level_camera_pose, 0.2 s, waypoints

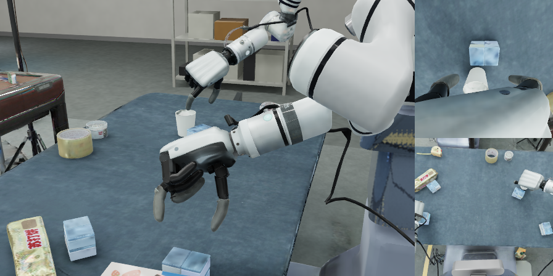R -20 353 1178, -19 97 17, -69 0 -73, 79, tips -2 81 137, -10 147 143, -16 84 81, -32 81 71, -50 77 73. L -31 355 577, -7 97 -25, -95 1 32, 78, tips 13 82 132, 28 148 143, 29 87 84, 40 81 67, 53 86 53. Camera 474, 0 36 93, 100 0 0
R495588544481597517431500427079t500500500i500500500m500500500r500500500l500500500 L492589394493597475405501532078t500500500i500500500m500500500r500500500l500500500

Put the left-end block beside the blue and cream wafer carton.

R495588544481597517431500427084 L492588394492597475405500532084t500501500i500499500
